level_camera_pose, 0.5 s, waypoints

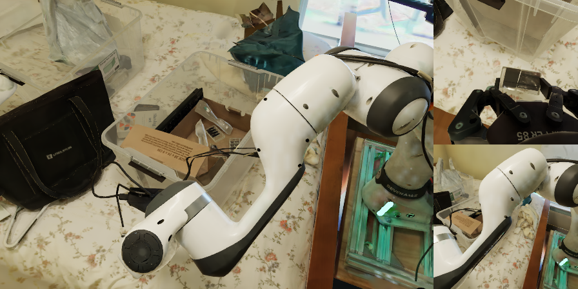R -122 800 398, 0 85 53, 100 2 -4, 74. Camera 994, -1 76 65, 100 1 0
R470700349500585553600502496074

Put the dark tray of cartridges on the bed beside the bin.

R465723352491582557600505507034
